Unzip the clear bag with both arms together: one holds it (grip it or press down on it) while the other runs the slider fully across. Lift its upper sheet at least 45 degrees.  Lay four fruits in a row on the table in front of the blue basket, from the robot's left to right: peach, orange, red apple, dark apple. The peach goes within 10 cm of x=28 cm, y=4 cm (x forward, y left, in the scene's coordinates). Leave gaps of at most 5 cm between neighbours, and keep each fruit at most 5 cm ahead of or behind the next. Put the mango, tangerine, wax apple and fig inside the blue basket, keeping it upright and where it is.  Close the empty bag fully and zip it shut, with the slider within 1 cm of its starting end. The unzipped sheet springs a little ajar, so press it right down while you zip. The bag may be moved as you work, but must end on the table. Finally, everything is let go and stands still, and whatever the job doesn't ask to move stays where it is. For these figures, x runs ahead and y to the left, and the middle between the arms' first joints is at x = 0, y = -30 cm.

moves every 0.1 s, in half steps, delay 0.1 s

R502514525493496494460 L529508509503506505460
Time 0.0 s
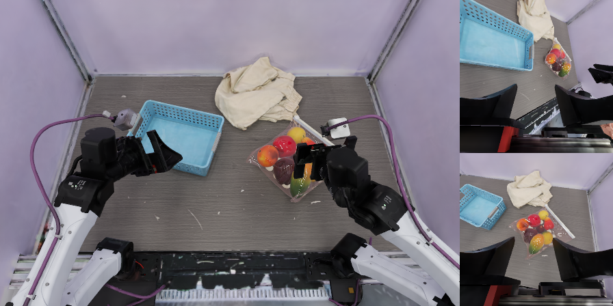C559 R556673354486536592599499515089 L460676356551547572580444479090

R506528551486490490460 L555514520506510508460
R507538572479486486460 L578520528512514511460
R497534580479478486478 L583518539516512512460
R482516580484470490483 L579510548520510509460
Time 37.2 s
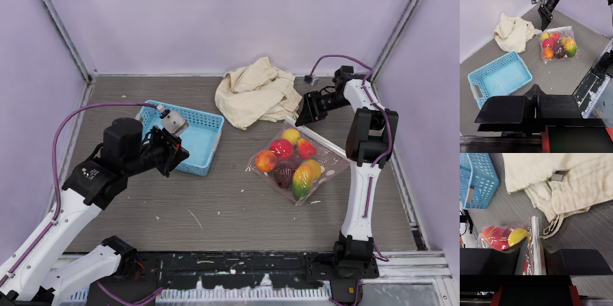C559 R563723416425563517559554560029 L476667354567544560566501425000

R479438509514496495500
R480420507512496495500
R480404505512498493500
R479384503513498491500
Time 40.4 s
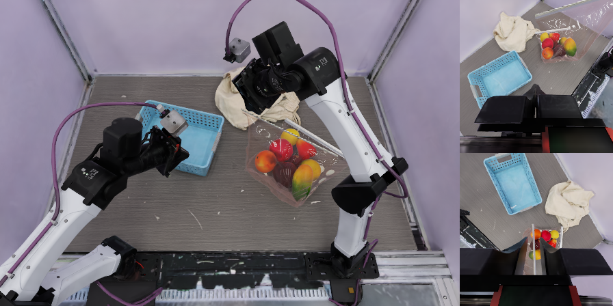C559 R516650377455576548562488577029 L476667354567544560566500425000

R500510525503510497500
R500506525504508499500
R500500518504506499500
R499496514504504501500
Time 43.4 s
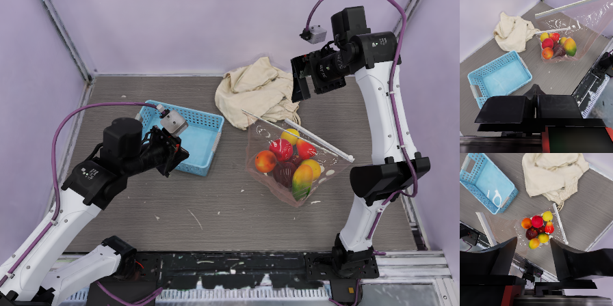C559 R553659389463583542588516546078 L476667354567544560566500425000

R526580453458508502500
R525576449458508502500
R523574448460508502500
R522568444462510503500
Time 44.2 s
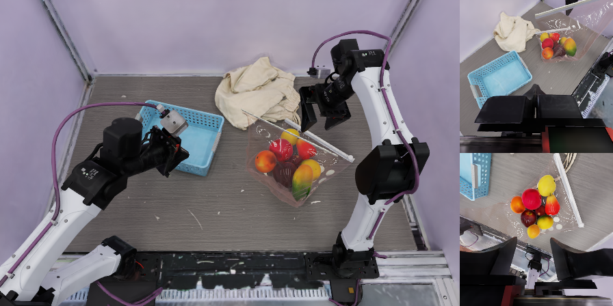C559 R564683380470594514593526526078 L476667354567544560566500425000

R506542427468510506500
R501540422468510504500
R497534421470510505500
R493530420470510503500
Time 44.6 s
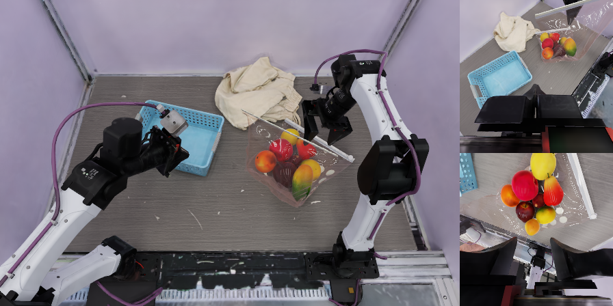C559 R566692373471596500594529516078 L476667354567544560566500425000

R494516435476508504500
R491512446481506503500
R490512450481506501500
R490514450481504501500
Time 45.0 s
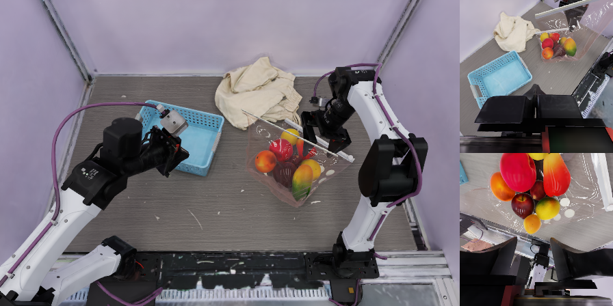C559 R566696368471595493595530511078 L476667354567544560566500425000

R490510450481504501500
R489508454483504502500
R491506454484502500500
R491508454484502500500
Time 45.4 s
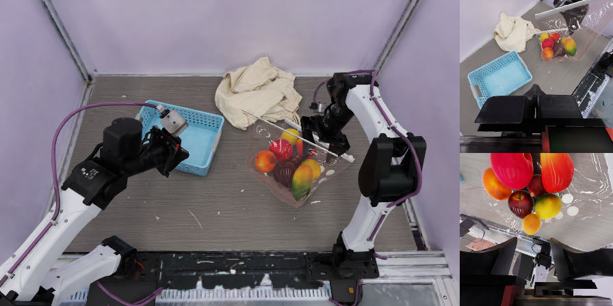C559 R565700366471595489595530506078 L476667354567544560566500425000

R491506454482502500500
R490508456482500500500
R490502458484500500500
R491500461485498501500
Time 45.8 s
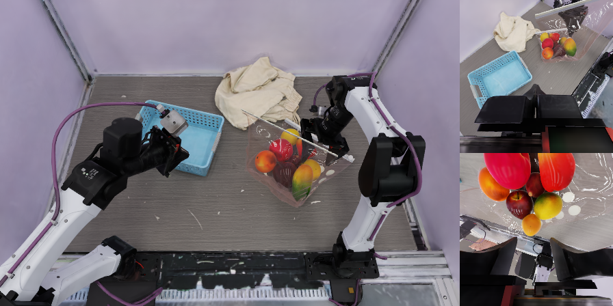C559 R565701365471595488596529503078 L476667354567544560566500425000

R491500461485498501500
R491498463487496501500
R491498461485496501500
R491498463487496501500
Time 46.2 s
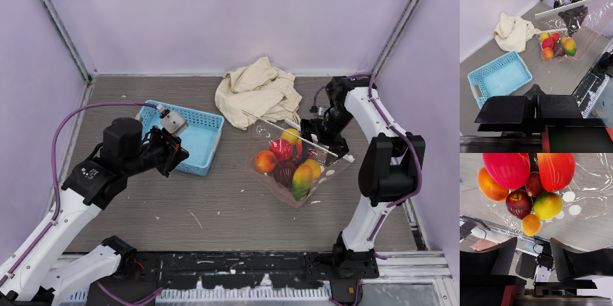C559 R565701365471595487596529503078 L476667354567544560566500425000

R492496465487496501500
R495492472491498502500
R498490483
R499492489
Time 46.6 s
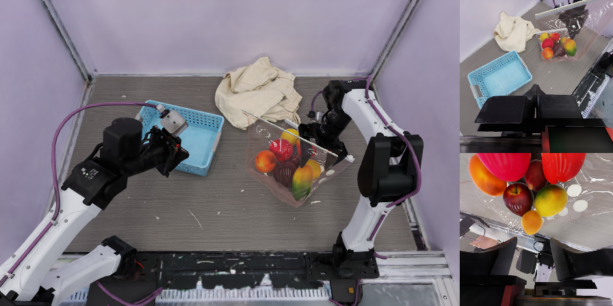C559 R564702361472594482596529502078 L476667354567544560566500425000

R497492495
R498496500
hold
hold
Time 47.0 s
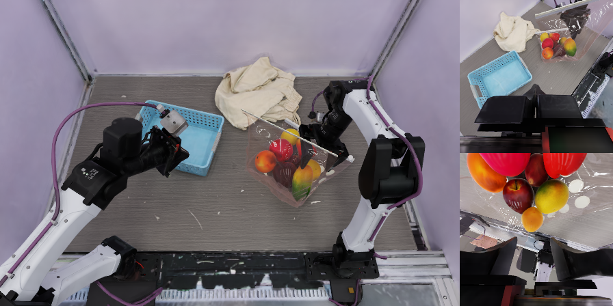C559 R564701360471594482596529502078 L476667354567544560566500425000

hold
hold
hold
hold
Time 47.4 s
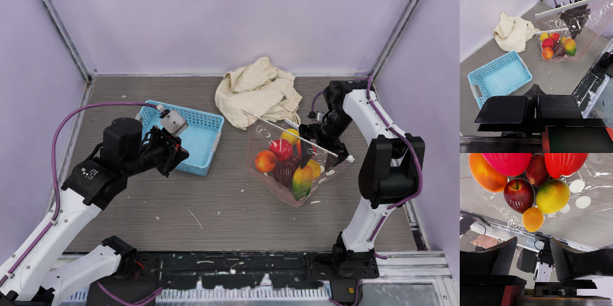C559 R564701360471594482595530502078 L476667354567544560566500425000

hold
R490526506504500499500
R480548507508500500500
R479550509508500500500
R477546509508500500500
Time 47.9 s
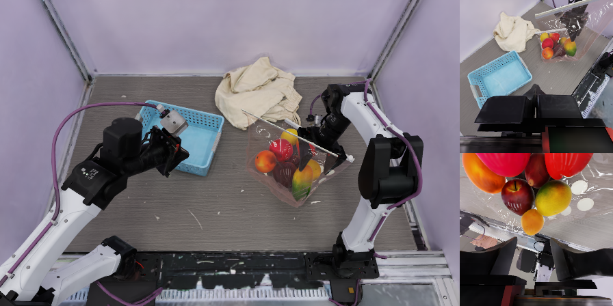C559 R563705359471594481595530503078 L476667354567544560566500425000

R481538512510502500500
R484534506506504500500
R485530502
R486524505506504500500
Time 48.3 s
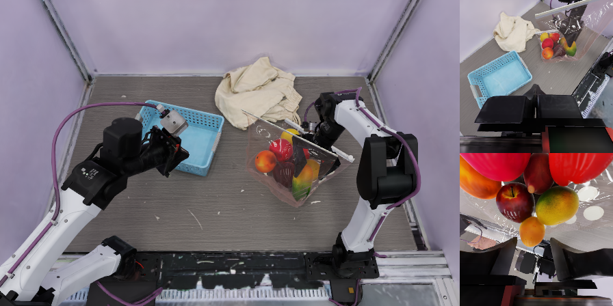C559 R561712358471594481595530503078 L476667354567544560566500425000

R487522503
R488514505
R490510506504502501500
R490510506
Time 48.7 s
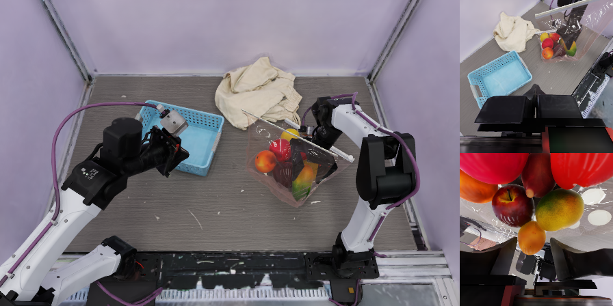C559 R560715357471594481595530503078 L476667354567544560566500425000

R491512502
R490514498
R490512498500502498500
R492508500
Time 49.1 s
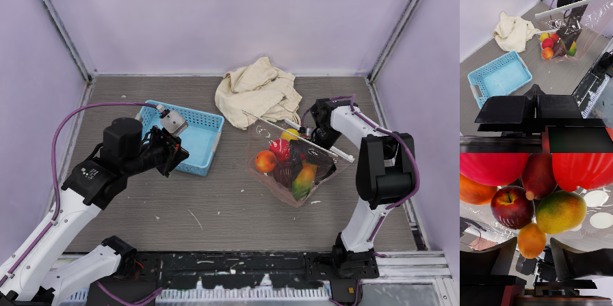C559 R559716356471594481595530503078 L476667354567544560566500425000

R495504503
R497504505
R497504503
R497504503
R497504503
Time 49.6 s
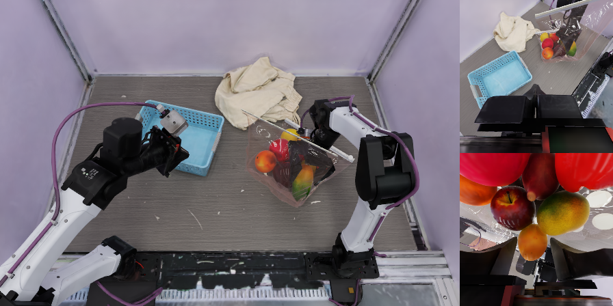C559 R559717356471594481595530503078 L476667354567544560566500425000

R497502503
hold
hold
hold
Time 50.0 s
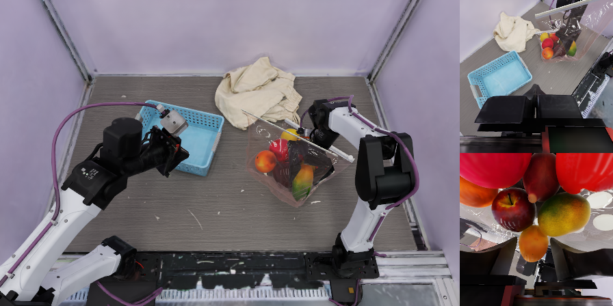C559 R558717357471594482595530502078 L476667354567544560566500425000

hold
hold
R502500499500498500462
R502500500500498500462
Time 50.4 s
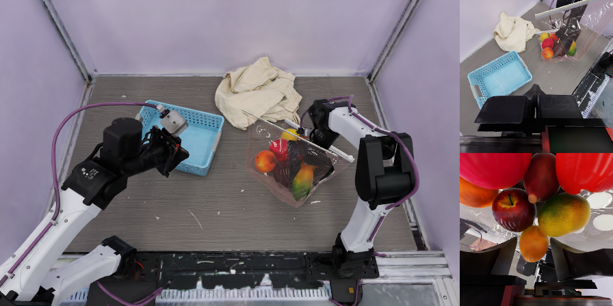C559 R558717357471594482595530502067 L476667354567544560566500425000

R502500500500498500473
R502500500500498500484
R502500500500498500484
R502500500500500500484
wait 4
R504484501 L512508526499508496540
R508468502 L527518550496514491540
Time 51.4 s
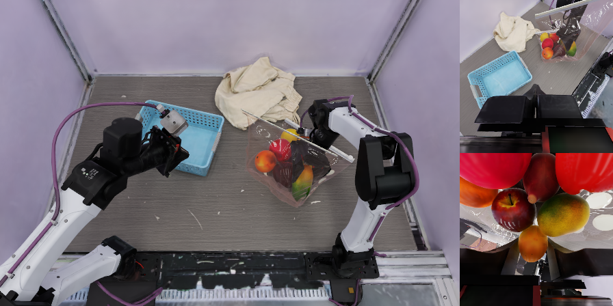C559 R558717357471594482595530502057 L476667354568544559566500425006

R509454504 L536524571495518488540
R511436507501502502490 L535530583495522488540
R513426507503504505490 L534524580499526485540
R515420508504506507490 L530508579504526483535
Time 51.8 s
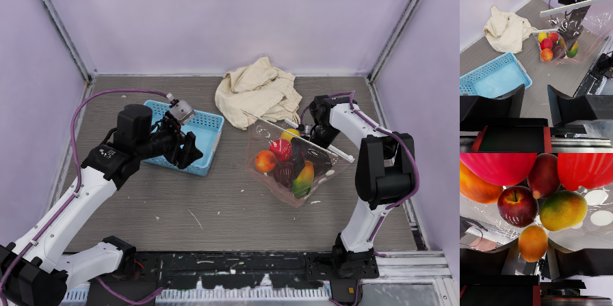C559 R559711358471594482595530503057 L480676366573546550561490421078

R511414523507512514490 L532496578509528480512
R505412538509516521490 L536494579509528480506
R500410551510518527490 L537498577509528480500
R497432538507514522490 L528494554508522485500
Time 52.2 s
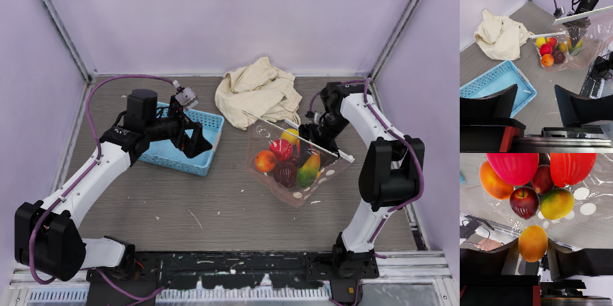C559 R561700364465593491594535498057 L485679378581541542552484416089

R487444542506516526490 L528496554508522485500
R479456550503516528490 L529496559506524485500
R475452568504520532490 L534502572504526483500
R473458584508524535490 L536514579502524484500
